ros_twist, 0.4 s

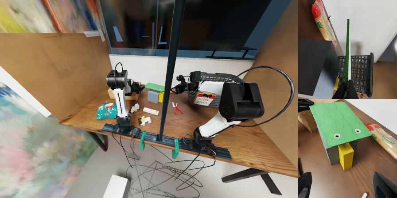R 358 -66 235, 52 71 -47, 80 -60 0, 72. L 425 222 176, 74 -66 -14, 10 -9 99, 4. Camera -296 9 621, 76 17 -63, 22 -98 0

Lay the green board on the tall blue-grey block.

right_twist: {linear: {x: 0.000, y: 0.000, z: 0.000}, angular: {x: 0.00, y: 0.00, z: 0.00}}
right_gripper: {position: 0.072}
left_twist: {linear: {x: 0.001, y: -0.001, z: -0.017}, angular: {x: 0.00, y: 0.00, z: -0.03}}
left_gripper: {position: 0.000}
